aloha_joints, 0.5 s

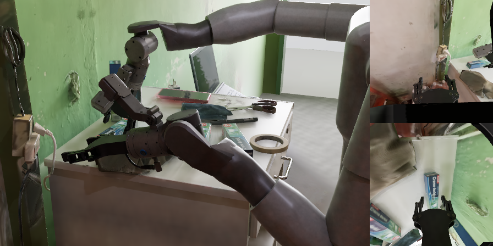R joints 90 5 -109 -36 18 37 57, 665 -120 51, 38 -10 -92, 92 -8 39, 59. L joints -11 10 0 -116 -11 54 -5, 570 226 146, 94 -13 -30, -14 -99 0, 72. Camera 76 1012 572, 30 -88 -38, -94 -33 0
[-0.188, 0.171, -0.008, -2.018, -0.193, 0.936, -0.079, 1.00, 1.574, 0.086, -1.895, -0.622, 0.312, 0.639, 0.989, 0.82]

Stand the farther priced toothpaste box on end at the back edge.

[-0.188, 0.171, -0.008, -2.018, -0.193, 0.936, -0.079, 1.00, 1.544, 0.068, -1.893, -0.578, 0.313, 0.616, 0.963, 0.83]
